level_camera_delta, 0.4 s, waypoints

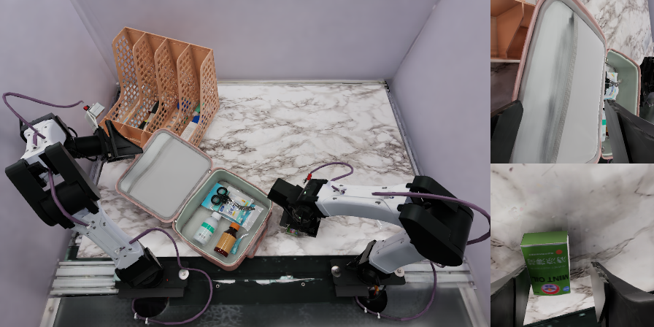R 160 837 253, 13 97 22, 94 -5 -34, 53. L -329 689 434, 77 42 48, 58 -77 -27, 79. Camera 854, 0 87 49, 100 0 0

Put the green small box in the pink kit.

R494498501500499502501 L500500500501500500499
